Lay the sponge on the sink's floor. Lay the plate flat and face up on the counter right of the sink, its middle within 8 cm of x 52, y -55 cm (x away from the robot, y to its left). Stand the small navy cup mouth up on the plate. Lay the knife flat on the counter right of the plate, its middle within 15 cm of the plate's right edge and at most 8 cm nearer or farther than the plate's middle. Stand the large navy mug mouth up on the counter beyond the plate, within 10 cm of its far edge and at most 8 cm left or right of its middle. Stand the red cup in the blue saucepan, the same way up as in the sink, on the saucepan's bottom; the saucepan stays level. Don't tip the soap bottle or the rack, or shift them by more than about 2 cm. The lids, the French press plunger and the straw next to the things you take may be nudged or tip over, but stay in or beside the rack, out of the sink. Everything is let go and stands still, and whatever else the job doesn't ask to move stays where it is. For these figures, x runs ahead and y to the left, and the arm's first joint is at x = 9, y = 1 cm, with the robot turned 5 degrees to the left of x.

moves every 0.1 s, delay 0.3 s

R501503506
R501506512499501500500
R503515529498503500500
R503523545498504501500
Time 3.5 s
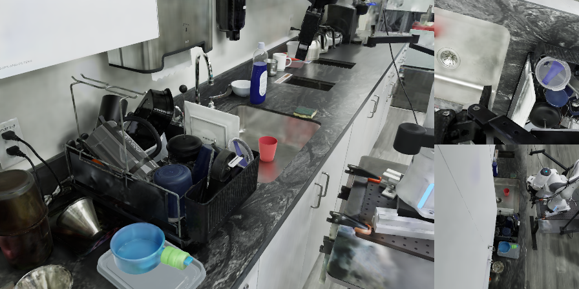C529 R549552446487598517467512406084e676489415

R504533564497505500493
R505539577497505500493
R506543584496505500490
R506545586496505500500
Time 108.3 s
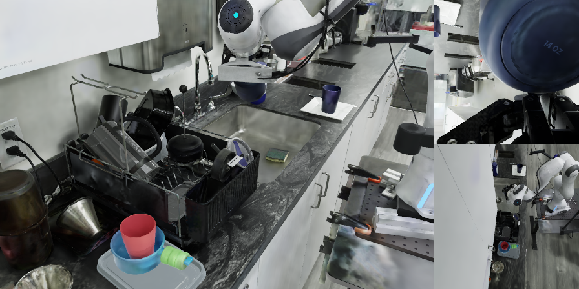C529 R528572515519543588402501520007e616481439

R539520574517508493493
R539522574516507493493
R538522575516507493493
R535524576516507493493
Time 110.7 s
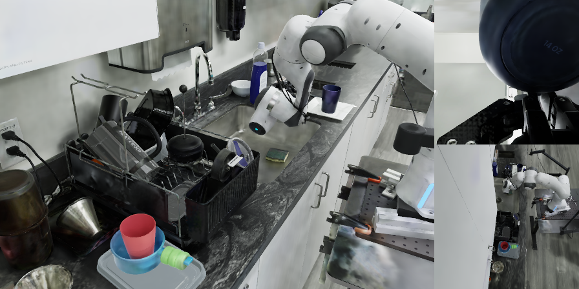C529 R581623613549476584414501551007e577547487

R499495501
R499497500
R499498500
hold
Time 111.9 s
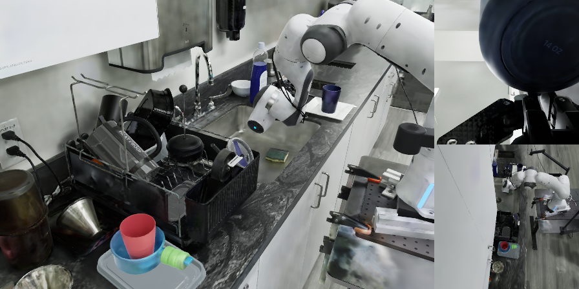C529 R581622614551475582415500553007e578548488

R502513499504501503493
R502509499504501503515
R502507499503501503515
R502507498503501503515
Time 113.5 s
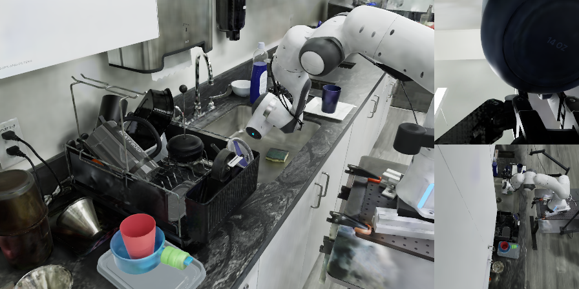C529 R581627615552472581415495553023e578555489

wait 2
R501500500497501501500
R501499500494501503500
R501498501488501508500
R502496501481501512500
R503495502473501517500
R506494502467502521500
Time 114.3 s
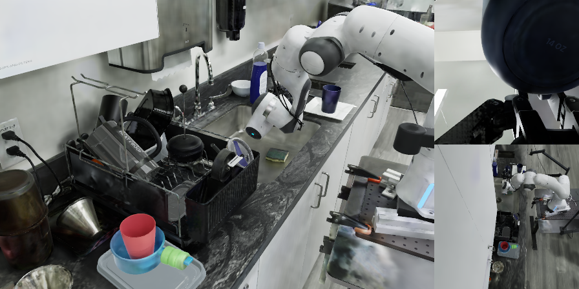C529 R581628615552474581415495553023e578553489

R508495500463502524500
R508496498461502525500
R507496496460501526500
R505497495460500525500
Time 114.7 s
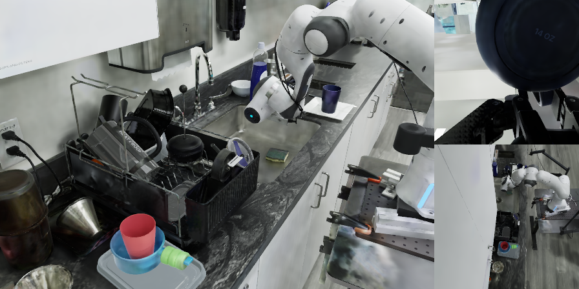C529 R581629617555507583417493555023e584538490

R503497495462500525500
R502498496463499524500
R500499497465498523500
R498499498467497523500
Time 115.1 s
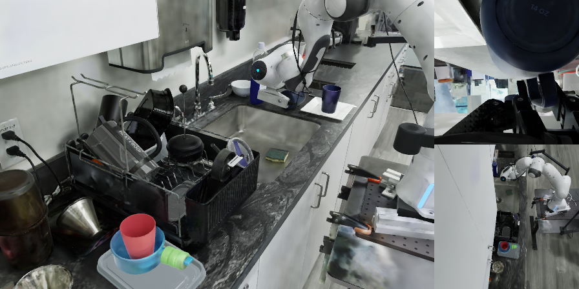C529 R584630618549552570421493561023e598522495

R497498501468497523500
R496497504469497523500
R496496506470497523500
R496498507470497522500
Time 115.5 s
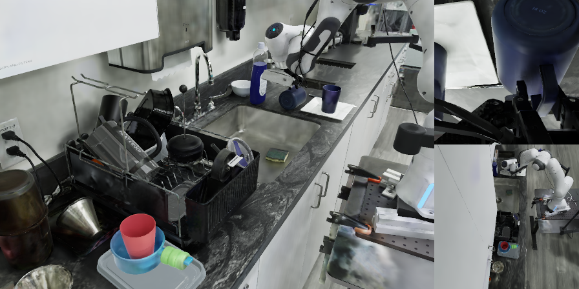C529 R585631616536580547424496564023e612517499

R495501508473497519500
R494503509477498517500
R494503510483498513500
R494503509488498510500
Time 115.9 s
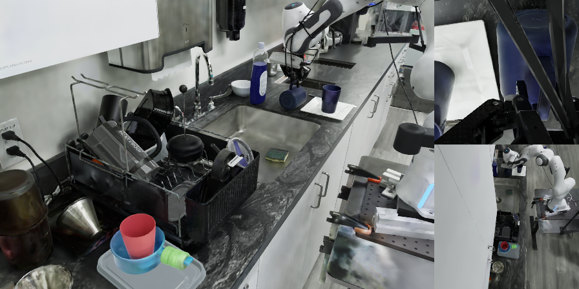C529 R586630615515597519424499565023e624519505

R494501508492498507500
R495498507495498504500
R497496506497498503500
R498494505498498502500
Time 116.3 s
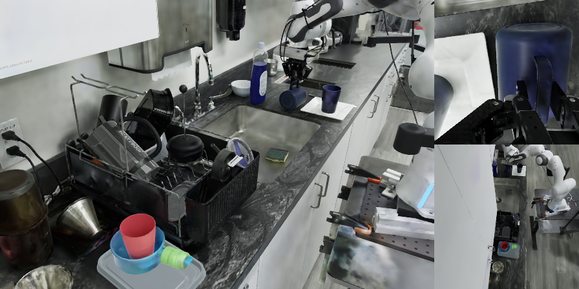C529 R585632616503600503424500565023e629527510

R500494503
R501495503
R501497502
hold
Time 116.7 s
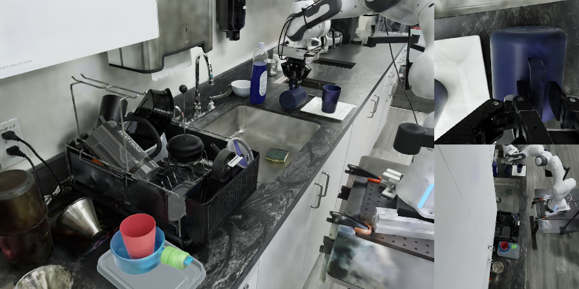C529 R584632617501600501423500564023e629530511

hold
hold
hold
hold
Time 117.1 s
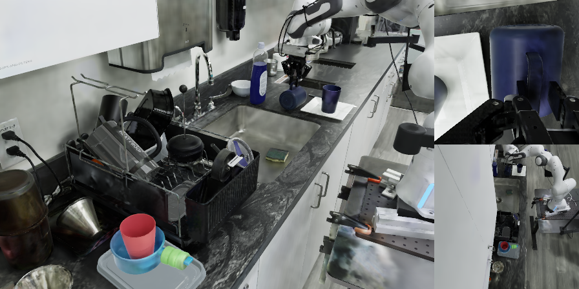C529 R584631618500600500423500564023e629531511

hold
hold
R501499500500501500478
R501499500500501500478
R501499500500501500481
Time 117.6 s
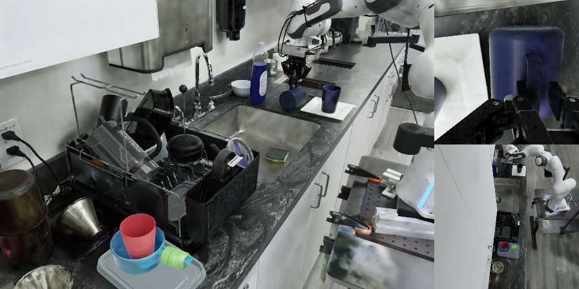C529 R584631618500600500423500564023e629531511

R501499499500501500491
R501499499500501500493
R501499499500501500493
R501499499500500500493
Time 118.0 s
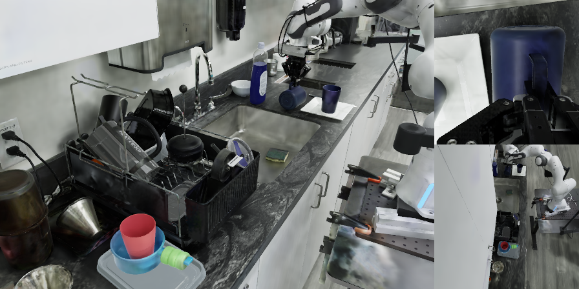C529 R584631618500600500423500564008e629531511

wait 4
R500493499502500498493
R500488499504500496493
R498480499511500492493
R497473500517500487493
R495471499525499480493
R494472496531499476493
R493479493535498473493
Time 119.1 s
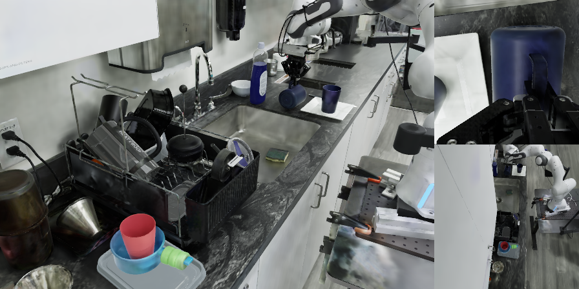C529 R584629618501600503423499564008e628529510

R493486491537498473493
R493494491538497473493
R492499493538496474493
R490504495537495475493
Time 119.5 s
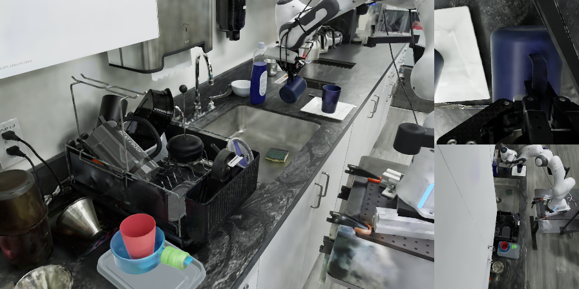C529 R581624619525592531423499564008e620519504

R487507498536495475493e437524476
R486511501535496476493e437539481
R483514504534495476493
R481515506533494477493
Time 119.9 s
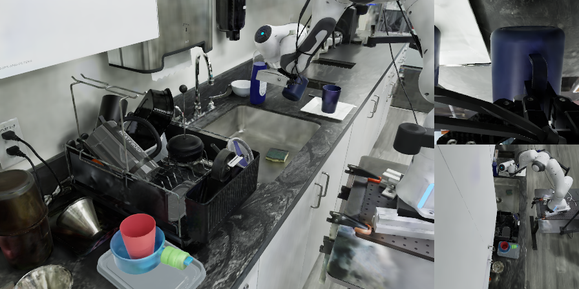C529 R581626616549560563422498562008e602519495

R479516510531494478493
R479515513527494481493
R478514514524494484493
R479514514517494488493
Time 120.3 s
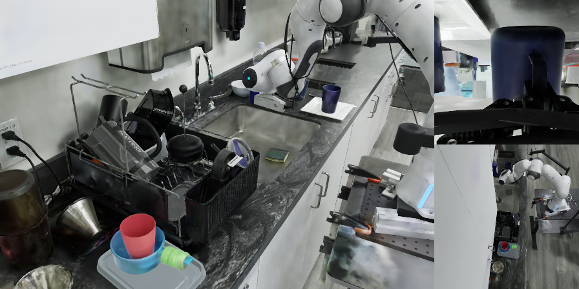C529 R580631613559526576421498562008e588531491

R481514514512494492493
R482512513508494495493
R484510512506494496493
R485508510505495496493
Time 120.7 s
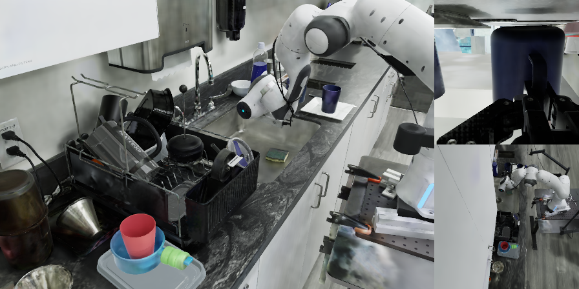C529 R579637613561508579421498561008e581544490

R485507509504495497493
R486505508504495497493
R486504507503495498493
R487504507503495498533
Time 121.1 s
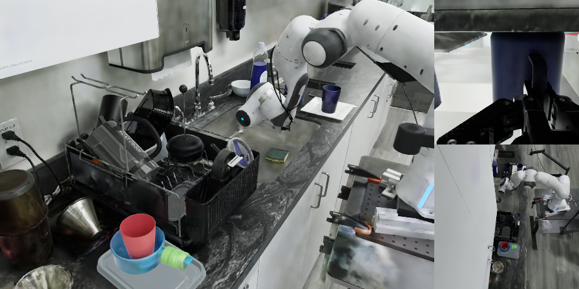C529 R578641615560504580420498560008e580551491

R487503506502495498533
R488503506502495498531
R488504505502495498522
R490505504501496498513
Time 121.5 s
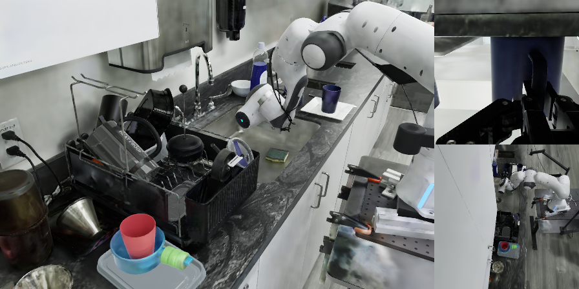C529 R578641615560503580420497560014e580553491

R493505502
R495503501
R497501500
hold
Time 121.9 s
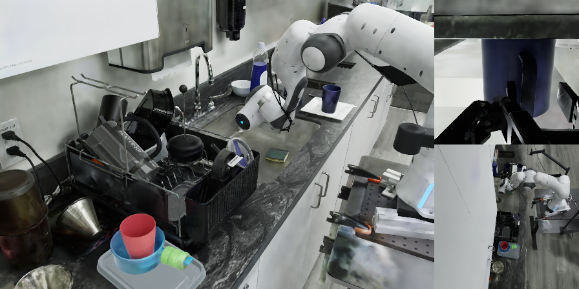C529 R576641616558501582418498558041e580554491

R500498500
R501498500
hold
hold
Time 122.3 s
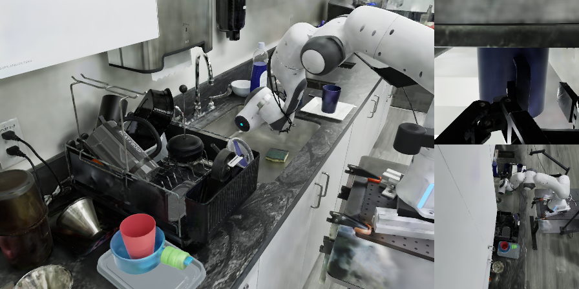C529 R574642617557500582418498557041e580556491

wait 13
R499499495
R496498490
R489496480
R484494471
R481488464498501502500
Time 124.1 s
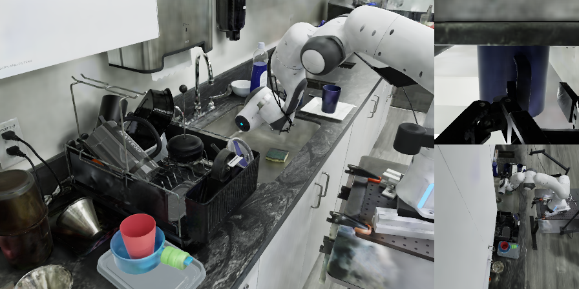C529 R574642616557500582418499557041e579555490

R481483461496501504500
R484473463491500507500
R489464467486499509500
R494462472484499510500
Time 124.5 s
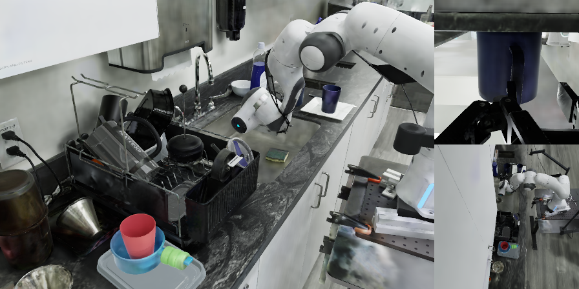C529 R569640610555501583417500555041e577551487

R497464475482498510500
R501474480484499507500
R503484483487499505500
R504495488490500503500
